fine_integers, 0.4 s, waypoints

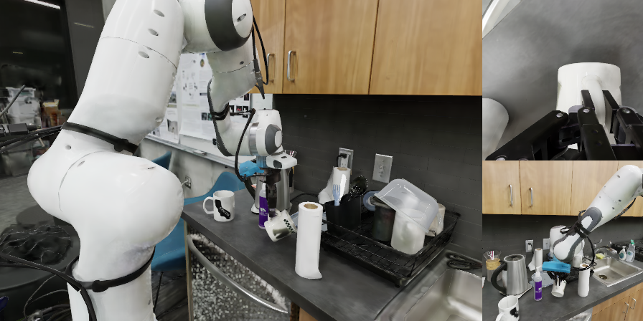R 566 175 116, 3 -6 -100, 70 71 -2, 15. Camera -104 -398 517, 66 71 -24, 73 -68 0
56635,17536,11640,11701,28612,-619,1499

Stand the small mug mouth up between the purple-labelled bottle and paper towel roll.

56308,19230,10251,9834,25446,-2182,26
